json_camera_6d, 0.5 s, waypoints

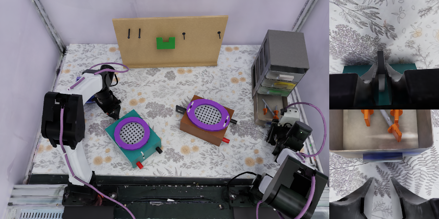R 445 93 1015, 14 -41 90, 99 14 -9, 24. L -213 26 1057, -2 45 89, 75 -58 31, 10. Camera 972, -2 -50 -87
{"right": {"position": [0.445, 0.093, 1.015], "rotation": [0.089, -0.902, -0.423, 0.986, 0.140, -0.090], "gripper": 0.024}, "left": {"position": [-0.213, 0.026, 1.057], "rotation": [-0.662, -0.675, 0.327, 0.750, -0.584, 0.311], "gripper": 0.010}}

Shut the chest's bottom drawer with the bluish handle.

{"right": {"position": [0.463, 0.015, 1.047], "rotation": [0.056, -0.825, -0.563, 0.985, 0.138, -0.104], "gripper": 0.025}, "left": {"position": [-0.213, 0.026, 1.057], "rotation": [-0.662, -0.675, 0.327, 0.750, -0.584, 0.311], "gripper": 0.000}}
